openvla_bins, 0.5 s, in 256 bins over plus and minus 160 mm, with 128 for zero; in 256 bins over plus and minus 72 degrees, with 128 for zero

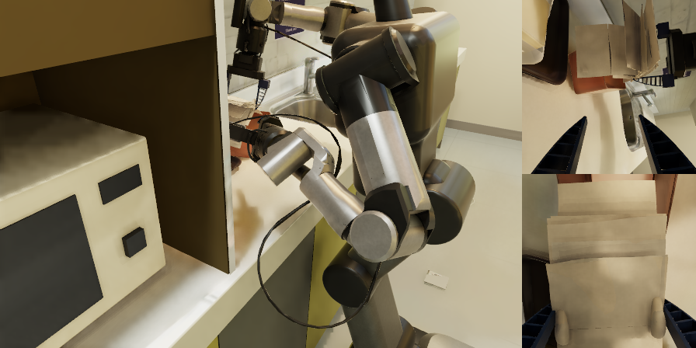R -66 -233 1244, -18 91 37, 95 26 -19, 100. L -7 -108 1036, -24 -26 93, 25 -95 -20, 56. Camera 554, 0 -88 -47

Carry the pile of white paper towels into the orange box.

134 153 166 96 125 136 219 128 128 128 128 128 128 140
